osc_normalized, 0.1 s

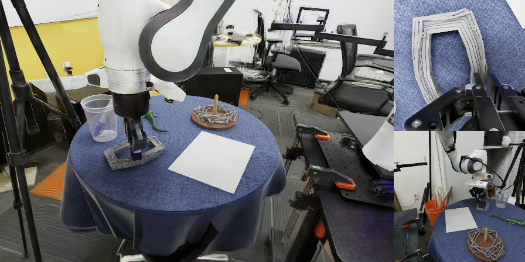R 632 139 33, 0 0 -100, -62 78 0, 14. Camera 413 556 378, 15 -84 -52, -98 -21 6

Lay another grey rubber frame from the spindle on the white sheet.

[-0.002, -0.001, 0.037, 0.000, 0.000, 0.000, 0.69]
